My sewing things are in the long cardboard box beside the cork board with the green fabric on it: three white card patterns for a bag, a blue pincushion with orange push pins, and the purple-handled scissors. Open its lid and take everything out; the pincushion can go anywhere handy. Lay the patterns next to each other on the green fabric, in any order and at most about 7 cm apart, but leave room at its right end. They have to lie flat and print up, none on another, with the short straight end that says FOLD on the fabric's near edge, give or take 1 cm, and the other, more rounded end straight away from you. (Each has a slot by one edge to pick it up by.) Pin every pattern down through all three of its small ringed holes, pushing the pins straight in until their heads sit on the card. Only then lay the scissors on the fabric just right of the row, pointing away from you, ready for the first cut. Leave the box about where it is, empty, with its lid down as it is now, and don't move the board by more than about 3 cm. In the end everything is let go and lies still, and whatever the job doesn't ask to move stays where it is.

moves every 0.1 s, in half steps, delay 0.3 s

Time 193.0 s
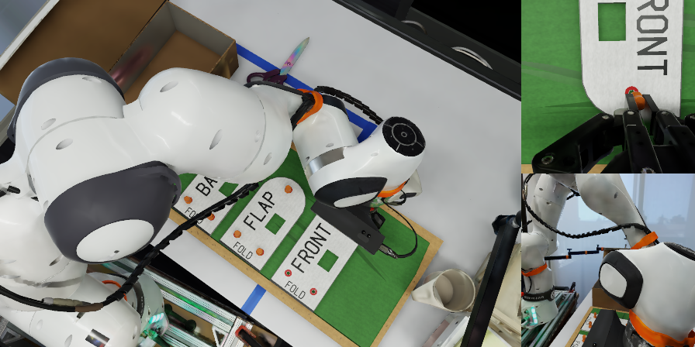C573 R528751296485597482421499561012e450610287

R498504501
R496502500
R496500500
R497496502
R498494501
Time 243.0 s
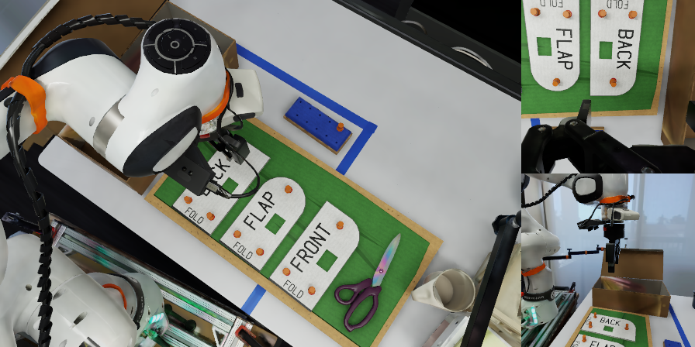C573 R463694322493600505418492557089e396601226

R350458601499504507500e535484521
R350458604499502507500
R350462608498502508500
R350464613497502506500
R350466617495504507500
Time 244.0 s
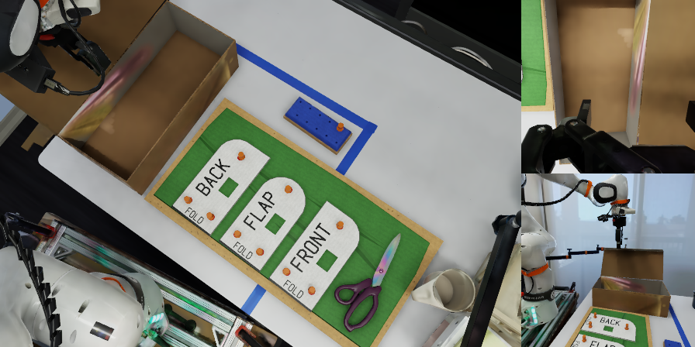C573 R406682357491599509417488554089e399598233

R392540602496506505500
R426564581497504502500
R452582562
R476584539
R489578525
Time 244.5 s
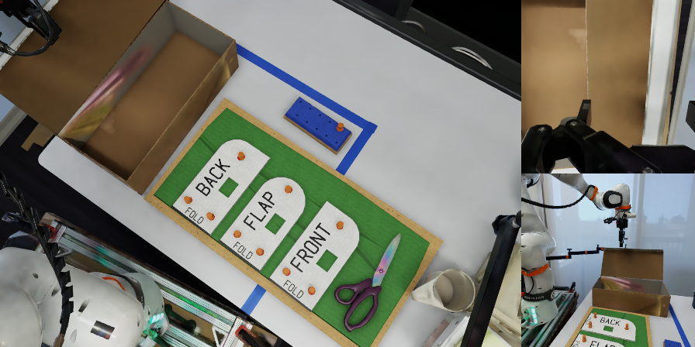C573 R384685373489599509417486554089e403595250

R494560513
R497544506
R496526505502506499500
R496514505503506498500
R496508505502506496500
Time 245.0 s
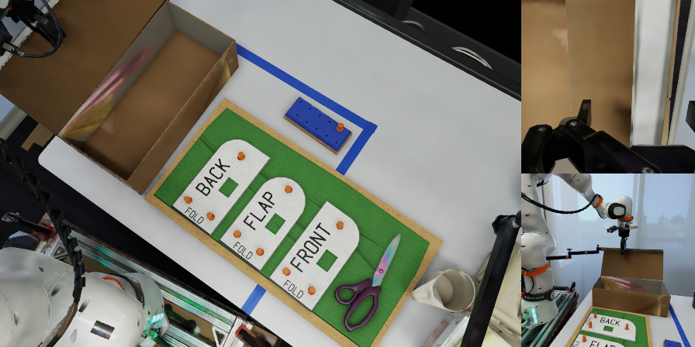C573 R380698378487599507417485554089e407595262

R496506505
R496504505
R498504505
R498504505
R499504503
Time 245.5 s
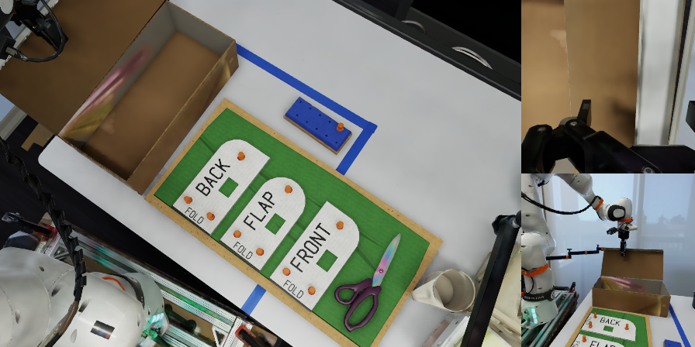C573 R380700378487599507417485554089e407595262

R502504503
R502504503
R502502503
hold
hold
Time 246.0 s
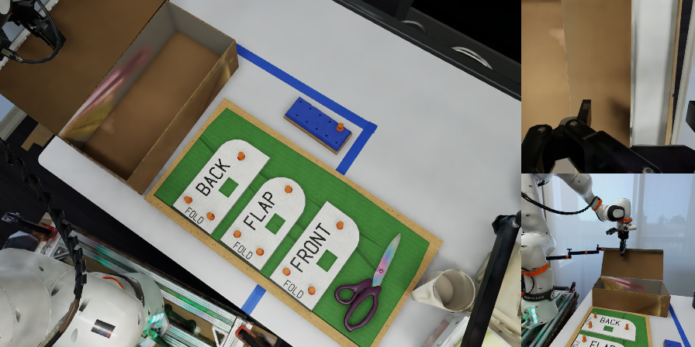C573 R379700379489599508418486556089e407595262

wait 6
R517494490
R532492480
R564478455497498499500
R590464431496498498500
R611456405495498496500
R622452392495498496500
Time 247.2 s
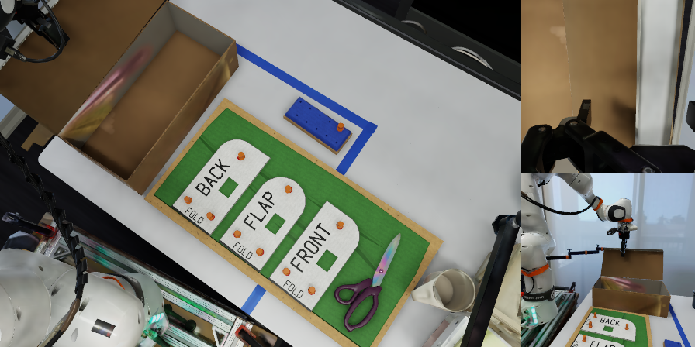C573 R381700379489599508419486556089e407595262

R628470381497498495500
R631488378497498495500
R629516379495498496500
R625536381495498496500
R618562387495498496500
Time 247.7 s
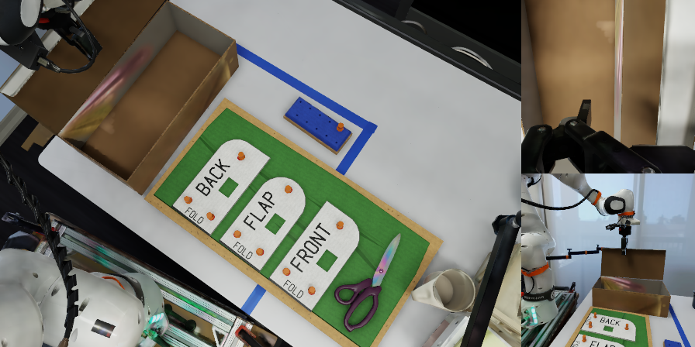C573 R402694367492600506418490557089e405595249

R612578393495498496500
R598592410496496493500
R587598423498496492500
R564588443499496494500
R546574456
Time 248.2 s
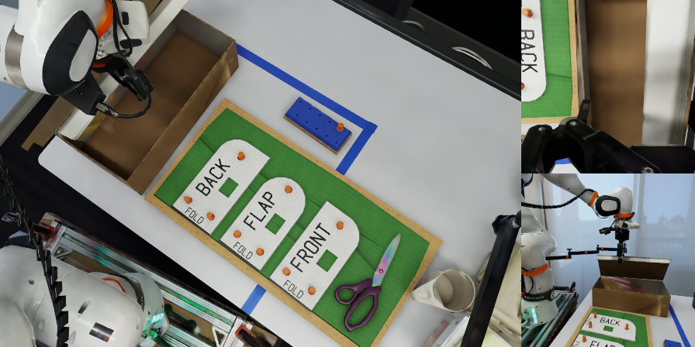C573 R425702350494600503418493557089e403596238

R535562469
R532556475498498497500
R529554479
R528556480
R524556482498496497500
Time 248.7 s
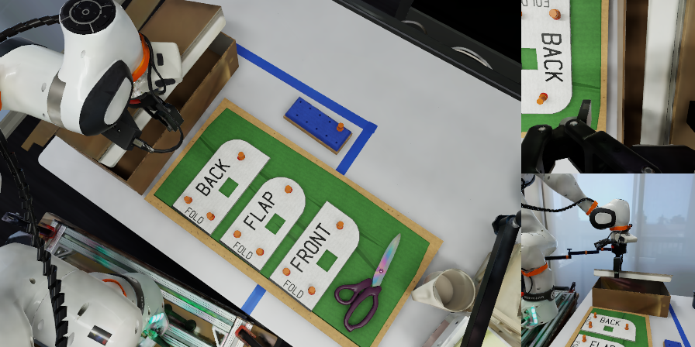C573 R434716342497600502418496557089e403596239

R522556483
R519548485
R515540487
R512526489
R510516490
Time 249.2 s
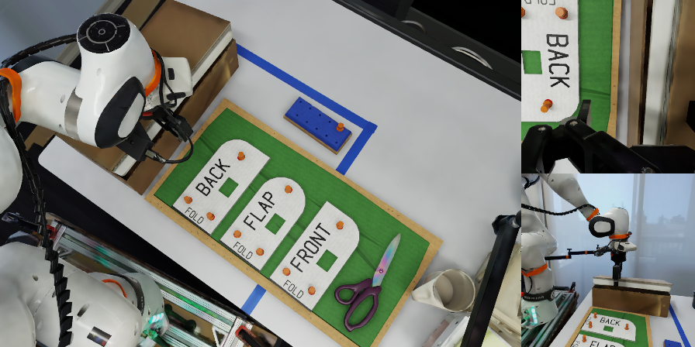C573 R437724340498600501418498557089e406595244

R510494485
R510474481
R515448478
R520424470
R531408466
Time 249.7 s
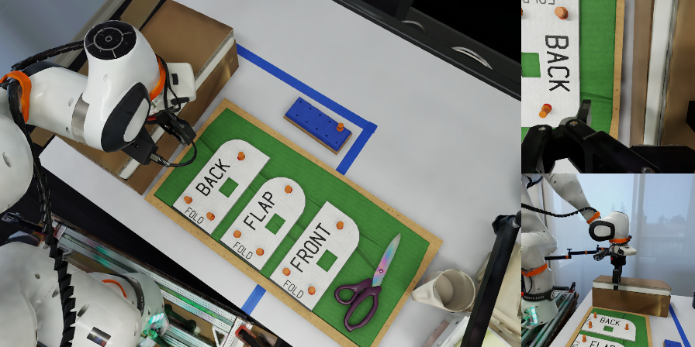C573 R438728340498600501418498557089e407594247

R541402463
R539418464
R533436470
R525458475
R518472478
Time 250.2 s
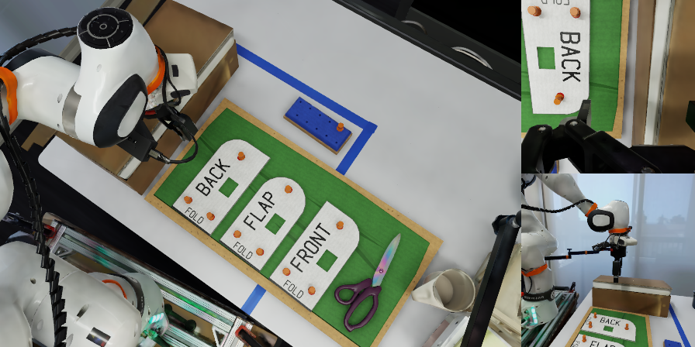C573 R441716338498600502418498557089e403596238

R512484481
R509490483
R507492484
R506494483
R507494484
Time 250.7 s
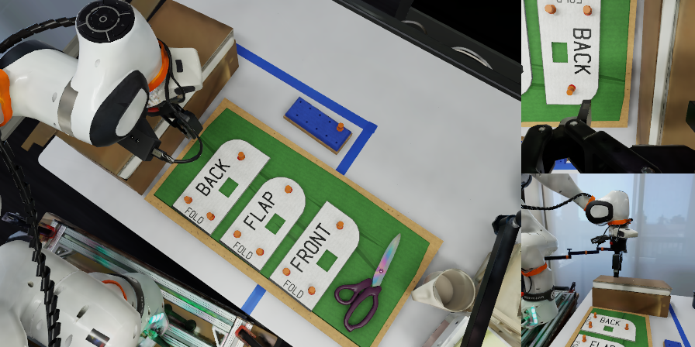C573 R444709336499600502418498557089e400597233

R506494487
R502494492
R500496496
hold
hold
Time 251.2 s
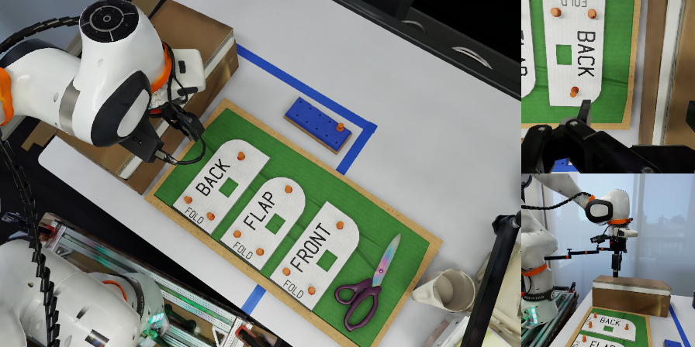C573 R445709334498600501417498556089e400598233

hold
hold
hold
hold
hold
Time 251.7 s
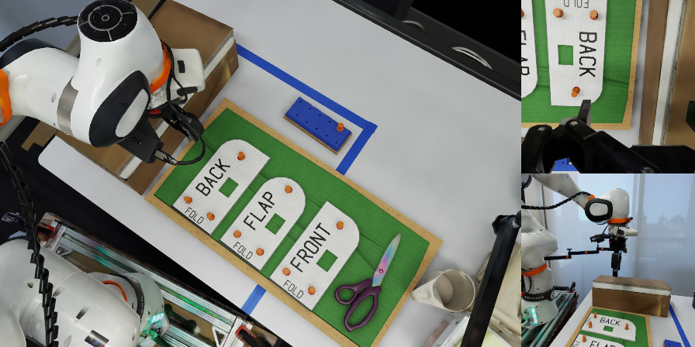C573 R445708334499600501417499556089e399598232

hold
hold
hold
hold
hold
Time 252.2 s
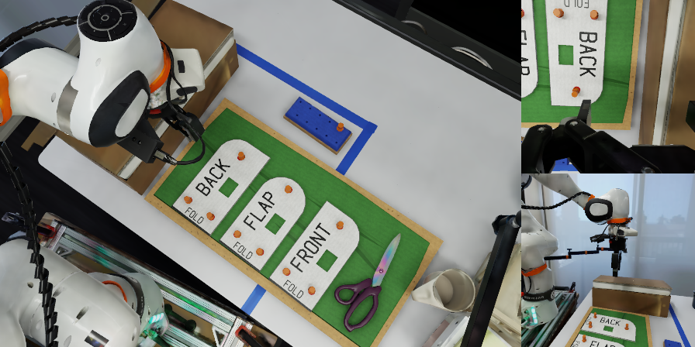C573 R445708334499600501417499556089e399598232

hold
hold
hold
hold
hold
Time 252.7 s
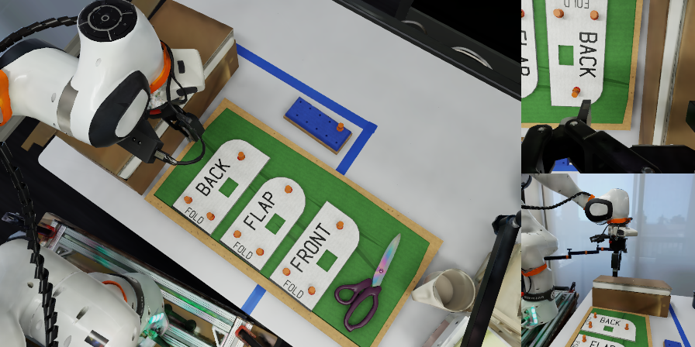C573 R445708334499600500417499556089e399598232

done
